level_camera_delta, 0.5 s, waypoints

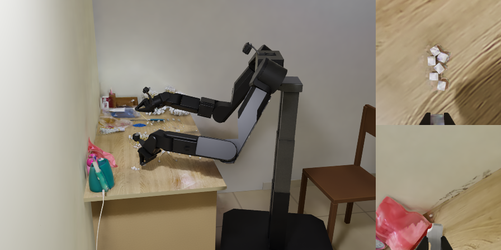R -275 610 1924, -91 25 -34, -9 66 74, 9. L -209 753 1553, -45 85 27, 52 0 85, 9. Camera 798, 0 34 94, 100 0 0

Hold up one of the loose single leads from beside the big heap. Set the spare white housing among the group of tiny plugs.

R500500499500500500491 L478508530508529508491
